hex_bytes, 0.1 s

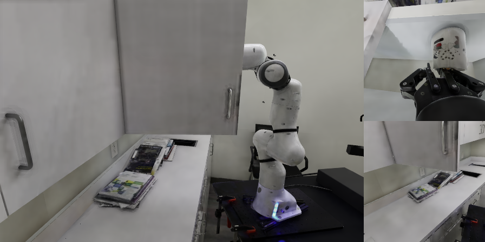R -251 101 1066, -74 60 28, -30 8 -95, 26. Camera 745, 0 28 96, 100 0 0

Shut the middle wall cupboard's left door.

7FC7FD7FA800800800B4E
